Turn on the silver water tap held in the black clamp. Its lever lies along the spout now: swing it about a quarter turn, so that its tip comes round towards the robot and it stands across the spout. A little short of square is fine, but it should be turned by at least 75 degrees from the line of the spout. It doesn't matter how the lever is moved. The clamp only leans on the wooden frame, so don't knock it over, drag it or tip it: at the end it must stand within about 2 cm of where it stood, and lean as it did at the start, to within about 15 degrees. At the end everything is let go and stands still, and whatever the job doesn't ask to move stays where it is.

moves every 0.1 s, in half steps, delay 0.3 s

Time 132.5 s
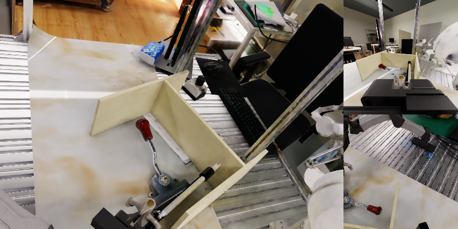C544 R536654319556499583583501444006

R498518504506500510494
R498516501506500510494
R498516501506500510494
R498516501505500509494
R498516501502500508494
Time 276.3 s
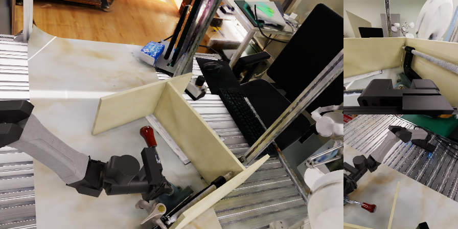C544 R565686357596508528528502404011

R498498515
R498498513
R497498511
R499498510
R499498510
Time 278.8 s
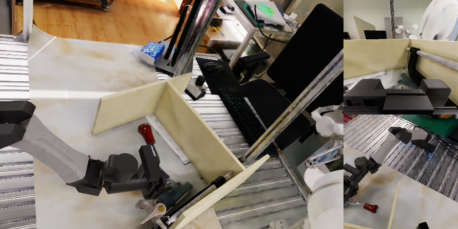C544 R564686361594505533533503405033

R443428464496510498514
R437418461496514493514
R455424464497514490508
R459428459496520489524
R461440458497522490525
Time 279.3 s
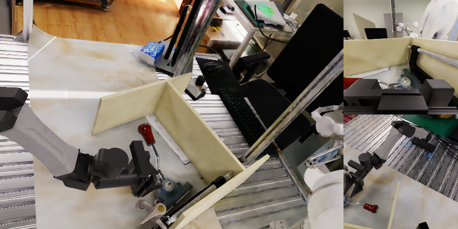C544 R554684361594510533533505406044

R452454459495524496514
R463454462495522496500
R473454463496520493500
R478454464496518493500
R480462467496516493500
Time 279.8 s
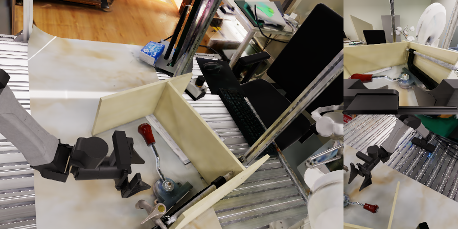C544 R543677358596509527527505404074

R482468471495516496500
R484468474495516496500
R486468476496514498500
R485466479495512496500
R488466479495512496500
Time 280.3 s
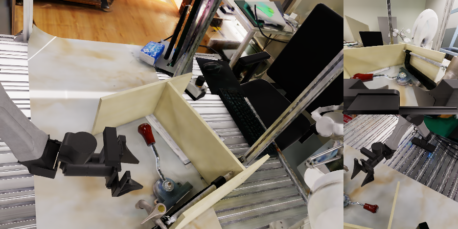C544 R538674356597508521521504402073

R491470482495510496500
R496474481496510498500
R499476482496508498500
R500478484495508499500
R500476484495508499500
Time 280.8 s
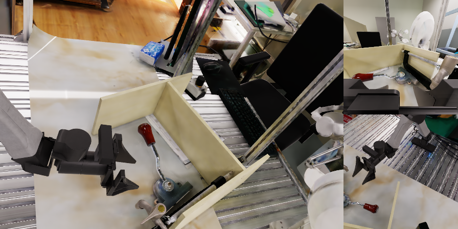C544 R536673355598507519518504402073

R500476484495508499500
R499480487496506500500
R498492489497504502500
R498510492496502505500
R497522495497502507500
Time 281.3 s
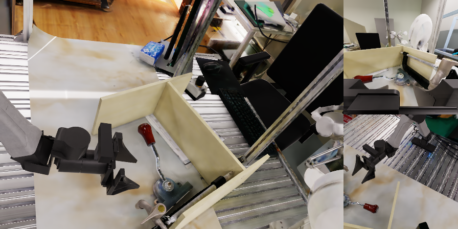C544 R536670354598505517516503401073

R498522497499502505500
R499516498
R500512500
R500510500
R500510500
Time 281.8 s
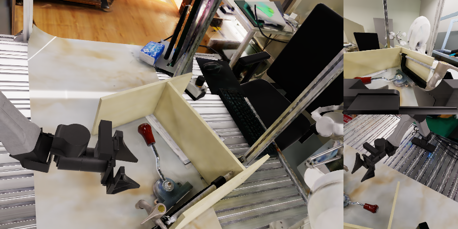C544 R536669353599506515515502401073

R501510502
R501508502
R500508500
R500508500
R500508500
R500508500
R501506502
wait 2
R500496500
R500496500
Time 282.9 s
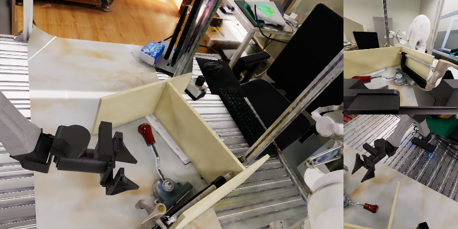C544 R535670353599507514514502401073

R500496500
R500496500
R500496500
hold
hold
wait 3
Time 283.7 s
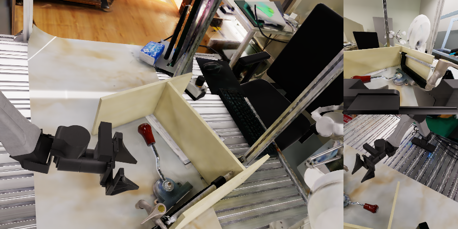C544 R535670353599506514514502401073

hold
hold
hold
hold
hold
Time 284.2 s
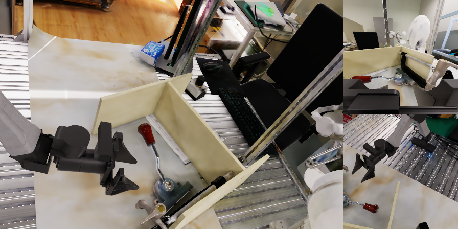C544 R535670353599506514514502401073

hold
hold
hold
hold
hold
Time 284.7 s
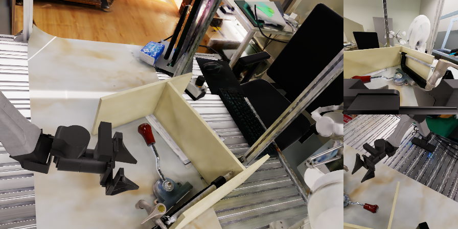C544 R535670353599506514514502401073

done
